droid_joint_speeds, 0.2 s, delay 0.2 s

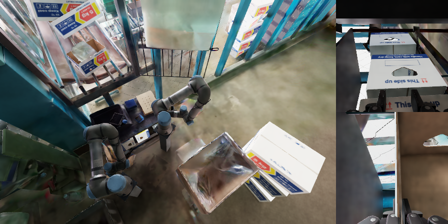R joints -34 -22 130 254 -61 -89, 201 -478 486, 90 44 2, 0 5 -100, 7. L joints 47 -8 133 -119 139 -86, 212 9 414, -7 -99 -8, 0 8 -100, 36. Camera -371 214 2070, 27 -41 -87, -84 -54 0

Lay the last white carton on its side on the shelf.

[0.01, 0.00, -0.01, 0.01, 0.01, -0.01, 0.93, 0.00, 0.00, 0.00, 0.00, 0.00, 0.00, 0.59]
